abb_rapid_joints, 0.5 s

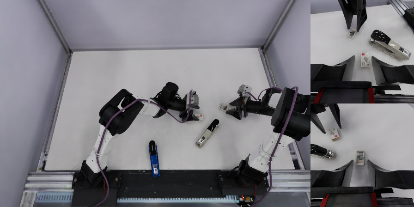R joints -27 109 52 -26 -65 -82, 337 -311 29, 44 80 -42, 87 -49 -1, 51. L joints -45 130 72 32 48 22, 304 -145 43, -9 -95 -29, -99 10 -3, 58. Camera -167 28 963, 50 3 -87, 0 -100 -3
T_ROB_R: MoveAbsJ [-26.6,108.6,51.7,-25.5,-64.9,-81.5], vmax, fine, tool0;
T_ROB_R: g_MoveTo 51.0;
T_ROB_L: MoveAbsJ [-44.6,129.6,71.7,32.0,48.3,21.9], vmax, fine, tool0;
T_ROB_L: g_MoveTo 57.6;

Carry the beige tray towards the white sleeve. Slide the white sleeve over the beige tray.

T_ROB_R: MoveAbsJ [-26.7,109.3,50.8,-23.8,-64.4,-81.9], vmax, fine, tool0;
T_ROB_R: g_MoveTo 47.3;
T_ROB_L: MoveAbsJ [-44.9,132.3,70.4,33.9,47.5,21.8], vmax, fine, tool0;
T_ROB_L: g_MoveTo 52.8;
